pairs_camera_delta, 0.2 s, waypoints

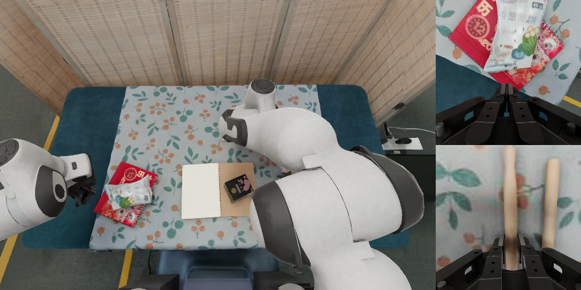R 134 -40 949, 1 40 92, -11 -91 40, 15. L -415 150 733, 1 41 91, 39 84 -38, 1. Camera 878, -1 -41 -91

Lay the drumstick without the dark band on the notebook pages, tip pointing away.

R: position x=+1 y=+0 z=-1 rotation rx=-0.4 ry=-0.2 rz=-0.3 grip=-15 | L: position x=+0 y=+0 z=+0 grip=-1
